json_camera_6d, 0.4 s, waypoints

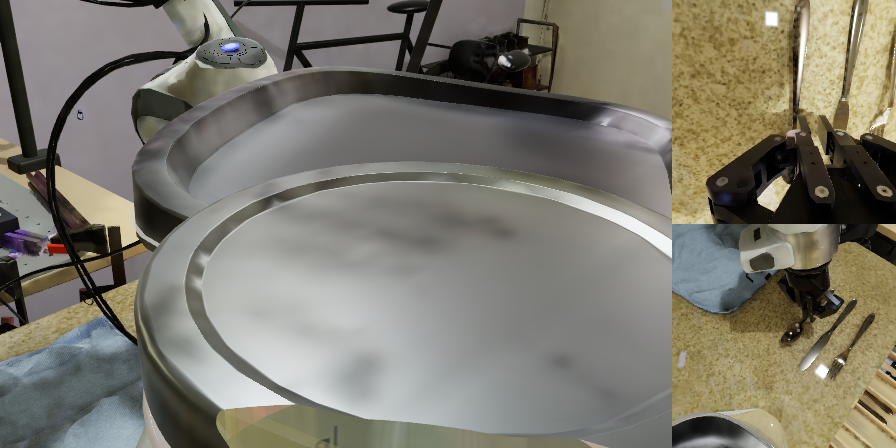R -49 110 907, 16 82 55, 65 -51 57, 15. Camera 530, 0 -91 -42
{"arm": {"position": [-0.049, 0.110, 0.907], "rotation": [-0.745, -0.268, 0.611, 0.648, -0.508, 0.568], "gripper": 0.015}}

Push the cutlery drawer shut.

{"arm": {"position": [-0.003, 0.051, 1.014], "rotation": [-0.522, -0.408, 0.749, 0.814, -0.500, 0.295], "gripper": 0.000}}
